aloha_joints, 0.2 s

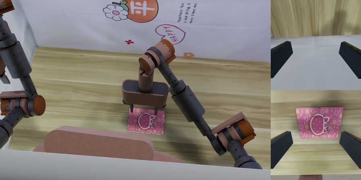R joints 150 -103 -129 -70 33 123 50, 408 -34 101, 0 0 -100, 1 -100 0, 78. L joints 27 99 73 91 -139 148 124, 422 410 250, -1 2 -100, -100 -1 1, 78. Camera -116 -71 1170, 49 6 -87, 13 -99 0
[0.465, 1.732, 1.275, 1.597, -2.432, 2.581, 2.169, 1.00, 2.617, -1.803, -2.245, -1.229, 0.570, 2.139, 0.872, 1.00]

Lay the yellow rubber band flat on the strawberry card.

[0.461, 1.727, 1.273, 1.592, -2.433, 2.581, 2.171, 1.00, 2.635, -1.791, -2.260, -1.228, 0.607, 2.140, 0.891, 1.00]
